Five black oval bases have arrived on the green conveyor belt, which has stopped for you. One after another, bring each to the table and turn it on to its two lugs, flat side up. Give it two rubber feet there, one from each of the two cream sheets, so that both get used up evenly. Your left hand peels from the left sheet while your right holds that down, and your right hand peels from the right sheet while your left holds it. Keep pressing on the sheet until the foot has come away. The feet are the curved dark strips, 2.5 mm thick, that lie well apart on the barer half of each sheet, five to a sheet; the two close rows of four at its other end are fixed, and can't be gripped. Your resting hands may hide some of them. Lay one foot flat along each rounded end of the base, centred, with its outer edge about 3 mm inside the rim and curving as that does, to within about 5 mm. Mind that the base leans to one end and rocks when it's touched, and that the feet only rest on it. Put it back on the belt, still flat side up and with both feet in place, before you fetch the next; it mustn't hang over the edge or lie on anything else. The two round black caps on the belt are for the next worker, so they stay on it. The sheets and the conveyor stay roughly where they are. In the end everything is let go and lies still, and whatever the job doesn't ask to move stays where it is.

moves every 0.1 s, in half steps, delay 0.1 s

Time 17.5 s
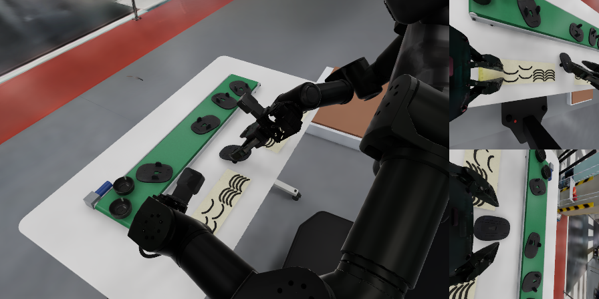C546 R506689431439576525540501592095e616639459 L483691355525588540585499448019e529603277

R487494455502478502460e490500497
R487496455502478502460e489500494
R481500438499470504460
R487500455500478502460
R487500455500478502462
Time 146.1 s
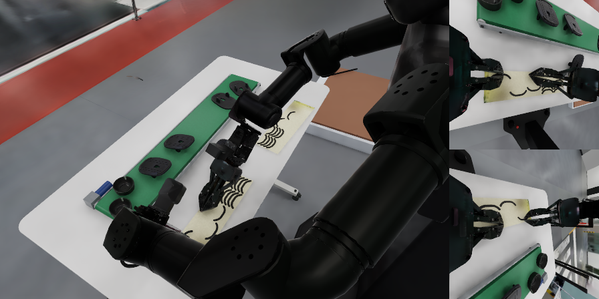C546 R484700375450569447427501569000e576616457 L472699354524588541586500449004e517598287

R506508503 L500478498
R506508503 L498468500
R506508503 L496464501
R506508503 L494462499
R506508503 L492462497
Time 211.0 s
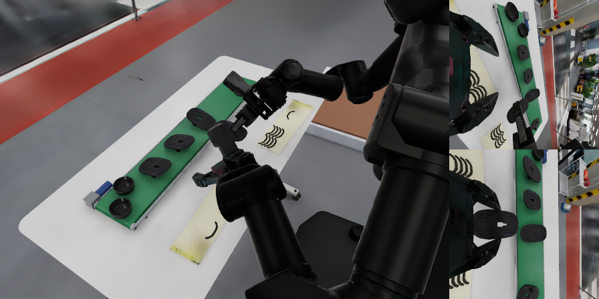C546 R504684448453584527551501586080e609639455 L489673400459562567579489560096e539615278

R491496555 L497504493512496488500
R491494555 L497502495510496487500
R491496561 L500502498515496484500
R491494569 L496502497514496488500
R490494567 L499504496512496486500
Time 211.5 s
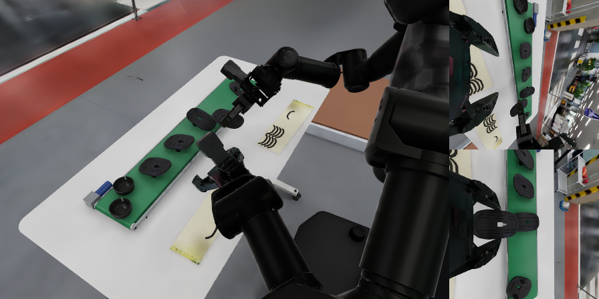C546 R502683463453584527551501586080e609634465 L489672400464557574575470559096e541614275

R489496569 L500502498515496484500
R490494567502500502490 L496502497512496488500e517508497
R490494567 L499504496512496486500e516510498
R491496569 L500500500517496482500
R492494568 L498502498514496486500
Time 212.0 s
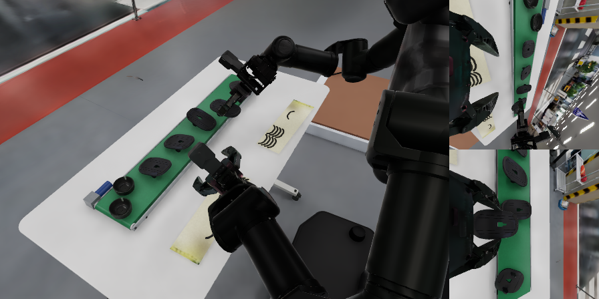C546 R500684479452584527550501586080e609629472 L489671401469551580568453556096e544615274

R490494567 L498502498514496486500
R489494571 L500500500517496482500
R493494558 L498502498512496486500
R492494551 L498502498514494486500
R490496553 L498498500519494481500
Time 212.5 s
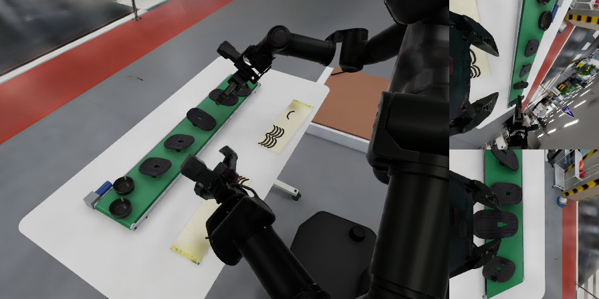C546 R498683494452584527551501586080e608623478 L489670401473544586559437551096e546617274

R493500562505500507490 L500502500522494477500
R490506551508500513490 L496500499521494479500
R497524532510500516490 L498502500521494479500
R497530518510500516490 L496500497519494481500
R501524504507498509490 L498504498512496488500
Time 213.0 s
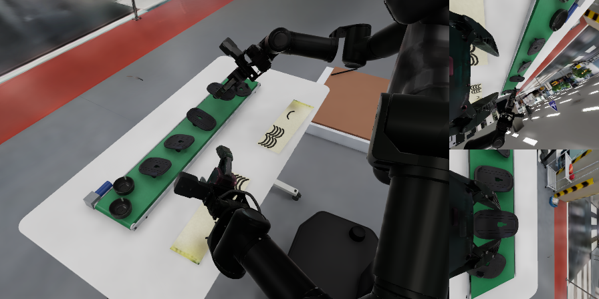C546 R496684506445578531551501586080e611622480 L489669402476532592545420540096e549620275

R500518498507498509490 L498504498512496486500
R496514499508500513490 L500500500519496481500
R501522494506500511490 L500500500521494479500
R501518494505498509490 L498500500521494479500
R501512496505498507490 L500502500522494477500
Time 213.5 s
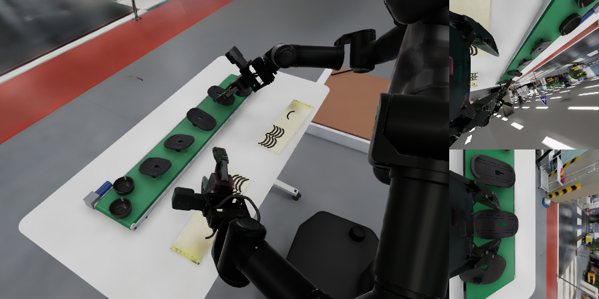C546 R495690508437569536550501586080e617626478 L489668403477519595528407525096e551623278

R500512498 L498502500520494477500
R499512496 L500500502521494479500
R498510498 L500500502521496479500
R499506496500500502517 L502502502520496477500
R499502496500500502517 L498500502521494479500e515522521
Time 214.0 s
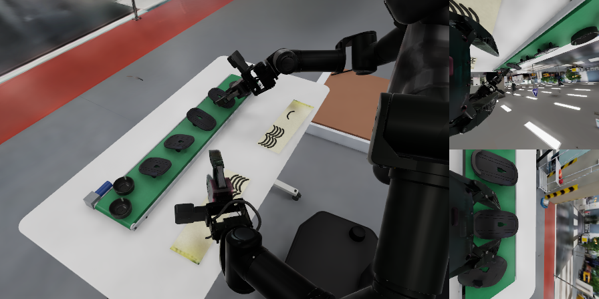C546 R496693508436567537550500587080e618627478 L489667403475506597510401508096e554627281

R499500496500500502515 L502502502512496488500e514516514
R496500497500500500507 L498504498
R498500498 L499502496
R498498498 L502504498
L502504498
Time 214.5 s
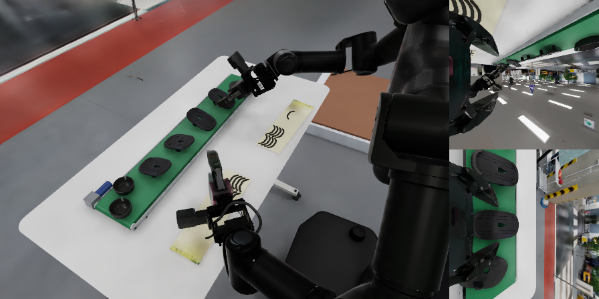C546 R496693507436567537550501587097e619627478 L488667403473500596500400500096e555630284

L500504498
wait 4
R505470505
R511442508
R526440528500506502500
R540456541500512500500
R548472542500514498500
R546486542498516498500
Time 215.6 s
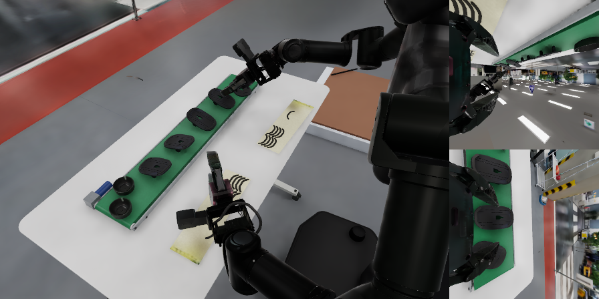C546 R502682513438567540555501583097e624624481 L488667403473500596500400500096e556630284

R552500546496518497500
R550506544496520497500
R542504541498520498500
R532504529496520497500
R529504525496520497500
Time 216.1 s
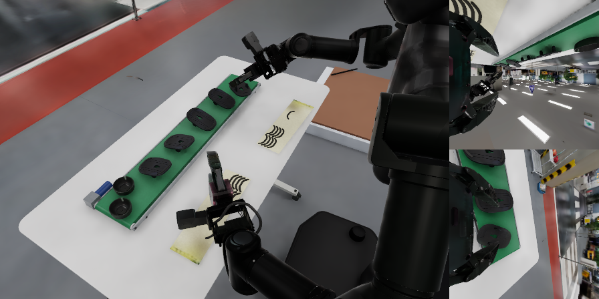C546 R513682523447569549568501573097e629624482 L488667403473500596500400500096e556630284

R519506519496520497500
R518508515496522497500e487520480
R514506512496520497500
R513506510496520497500
R507506507498512500500
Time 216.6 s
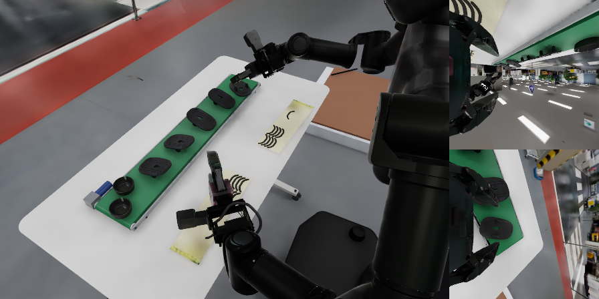C546 R518682527457572555579501561097e627626479 L488667403473500596500400500096e556630284

R503504505498510500500
R511506510498516498500
R505506505496512499500
R500508502496512499500
R503512507498518498500
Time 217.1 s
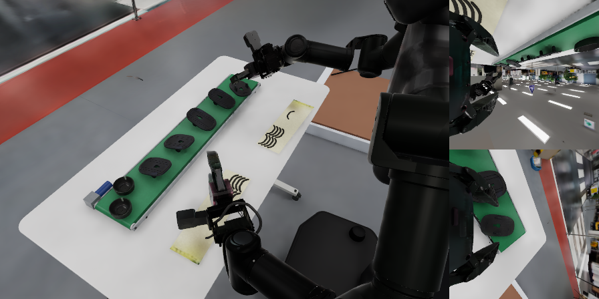C546 R520684529466573559587501550097e624629476 L488667403473500596500400500096e556630284

R498510500498512500500
R498506498
hold
hold
hold
R500510500500502500482
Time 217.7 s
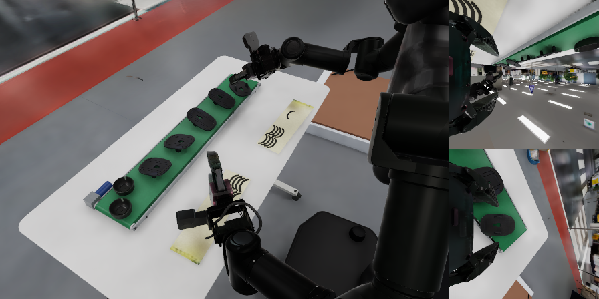C546 R520685529470574560590501544097e622630474 L488667403473500596500400500096e556630284

R500520500500502500482
R500524498500502500485
R502522498500502500493
R503520496
R503520496
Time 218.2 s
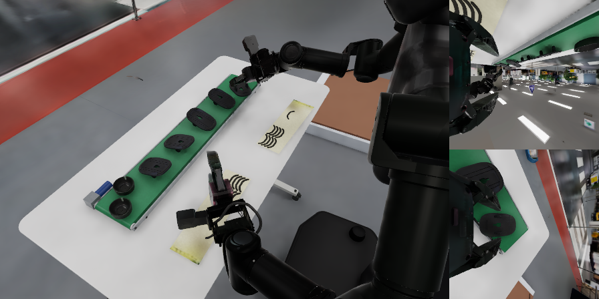C546 R520689530471574561591501542079e621631473 L488667403473500596500400500096e556630284

R503516496
R503516496
R502516498
R503514496
R501510496498500498470
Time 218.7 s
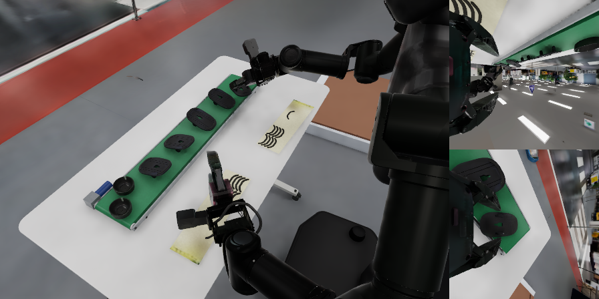C546 R520692530471574561591501542079e621631472 L488667403473500596500400500096e556630284

R500506498498500498470
R498502500500500500475
R500500500500500500489
R500500498500500500489
R500502498500500500489
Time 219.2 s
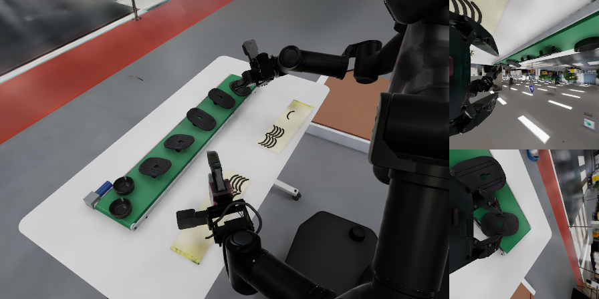C546 R521693530472574561591501542061e621631473 L488667403473500596500400500096e556630284

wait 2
R500482500 L501500508
R500464500 L502498516500496500500
R496440497493496509490 L499498520
R495426495485494518490 L503496519502496500500
R500438502490496515490 L500498514
R497456479492494513490 L500498514500496500500
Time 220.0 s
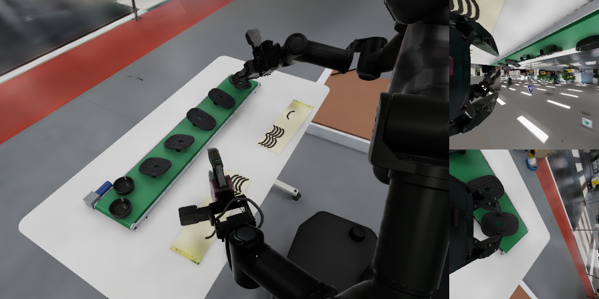C546 R520682528465576554589510544061e624630475 L488667406470499596501400500096e557632285

R491462450488494514490 L500500514
R489460442486494514490 L502496514502496500500
R487472439488494514490 L500498514
R484486433487494516490 L502498514500496498500
R485498425486494514490 L500498514
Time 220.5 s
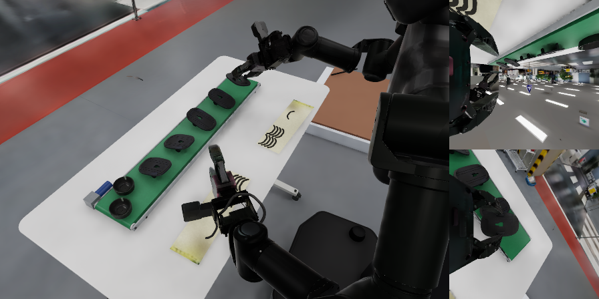C546 R517673517454576545585524547061e629631474 L488667409468499595501400499096e558633287

R493498452491496509490 L500496510
R491496452490496511490 L500500510500496500500
R487494441488496514490 L498498514
R485496425486492514490 L502498514500496500500
R491498452491496509490 L498498510
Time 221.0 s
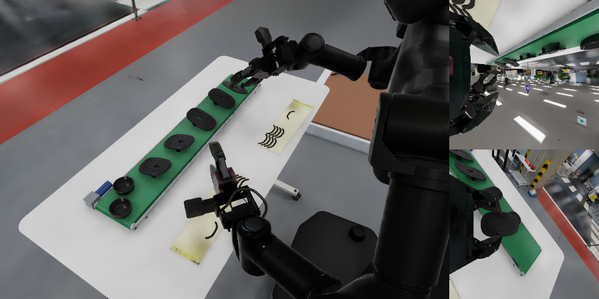C546 R514672499442574533579540547061e634635468 L488667412465500594501400500096e560635289

R491496454493496509490 L500496510
R487494439490494513490 L502500512502496498500
R485496427486494514490 L500498514
R491500452491496509490 L502498510
R491498450490496511490 L498498510500498500500
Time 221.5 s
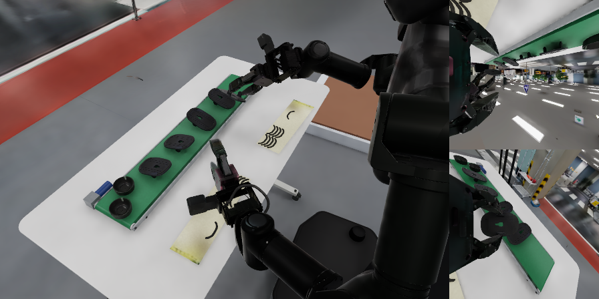C546 R510671485434571524572552547061e637638462 L489667415463499593500400499096e561636291

R487494439488496514490 L498496512500496500500
R487496425486494514490 L502494516
R493500450491496509490 L500496510
R491498452491496509490 L500498510500496500500
R487496439488494512490 L498498512
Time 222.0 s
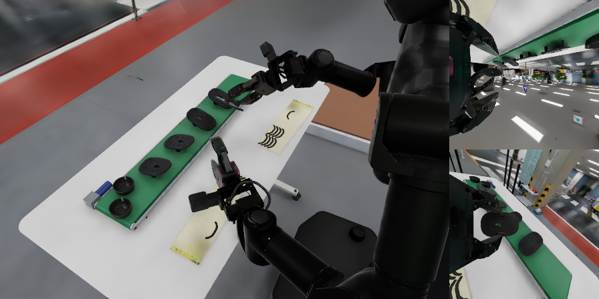C546 R508670471426565515564563544061e639641456 L489666417462499592500400500096e562637293

R486496423486492514490 L504498515
R493500452491496509490e506510473 L501500508500498500500
R491498452488496510490 L498498512500496500500
R487494439483494518490 L502498516500494500500
R491498450488494512490 L504496515
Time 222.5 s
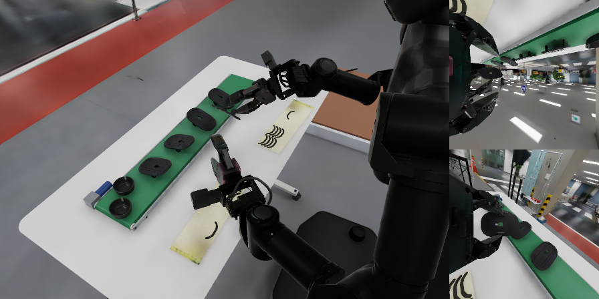C546 R504668456418557504554575539061e641643449 L489666420459500591501400500096e564639295

R496502459486494512490 L504498515500496498500
R489494454481492521490 L503500517
R495504457479490521490e520496501 L507498521502496500500
R498506463479490519490e517494509 L505498521502494500500
R498506473481492519490 L505496519500494500500
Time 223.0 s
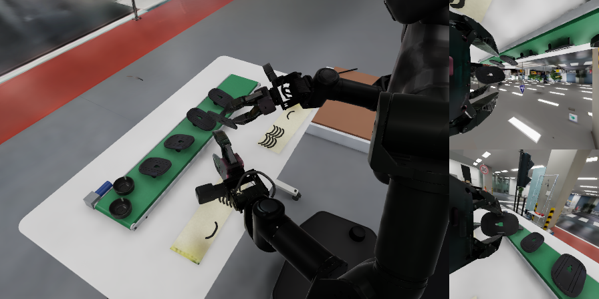C546 R501667445410543490538587530061e645643446 L490666423457500590501400500096e566640298

R498506475479492521490 L505498519500494498500
R499508480479490519490 L507498517500494498500
R498508486479490519490 L510500516500494498500
R497504491481492519490 L508498513
R497504491483492518490 L508500513500496500500
